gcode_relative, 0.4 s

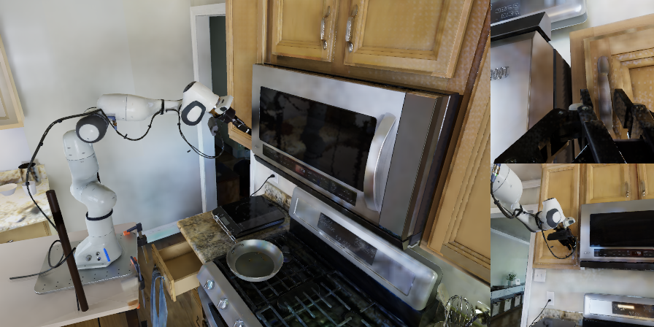R 715 -62 619, 77 -6 -64, 10 99 3, 29. Camera 237 -1375 1078, 30 86 -41, 94 -33 0

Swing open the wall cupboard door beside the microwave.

G91 G1 X4.0 Y-0.3 Z-3.1 A0.1 B0.0 C-0.2 S29.0
